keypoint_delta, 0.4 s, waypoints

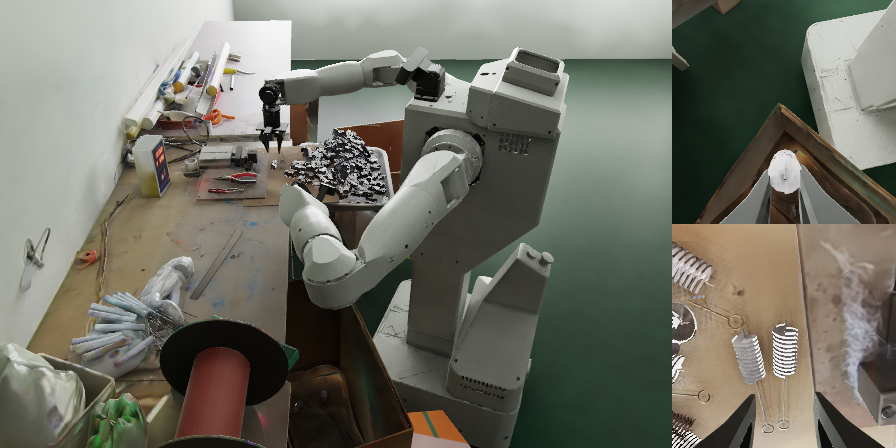R -218 952 1854, 0 100 -2, -99 0 11, 36. L -38 998 1437, 32 81 48, 83 1 -56, 17. Camera 1021, 0 56 83, 100 0 0

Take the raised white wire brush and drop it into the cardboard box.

R499500499505501504496501505 L503503496494502503504501496
